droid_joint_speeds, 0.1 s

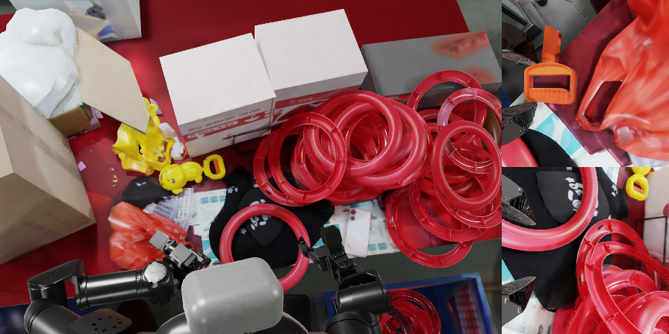R joints 32 -23 -6 -143 -13 60 14, 335 -233 93, 63 24 -74, 37 -93 1, 70. L joints -34 54 -85 -131 141 -43 71, 216 133 27, -7 -9 -99, 80 -60 0, 51. Camera 79 -40 1384, 35 0 -94, 0 -100 0

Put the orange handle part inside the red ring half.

[0.00, 0.00, 0.00, 0.00, 0.00, 0.00, 0.00, 0.24, -0.50, 0.09, -0.35, -0.10, 0.20, 0.37, -0.01, 0.91]
